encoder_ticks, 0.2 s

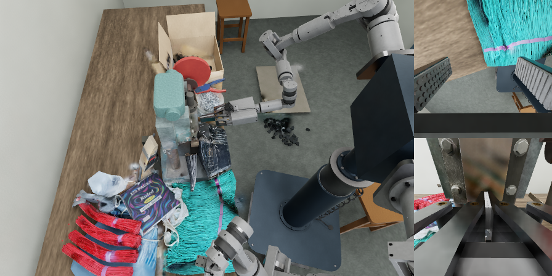R joints -47 83 23 -114 -33 82 80, 527 -46 223, 93 32 -17, 33 -95 -1, 0. L joints 44 92 -99 -108 -23 149 -28, 370 434 140, -2 -1 -100, -2 -100 1, 81. Camera 380 483 950, 13 -52 -85, -97 -24 -1
1514,2997,2309,752,1670,2983,2956,0,2548,3097,923,822,1787,3745,1733,81

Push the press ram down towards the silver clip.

1524,2990,2310,731,1686,2997,2946,0,2548,3097,923,822,1787,3745,1733,81
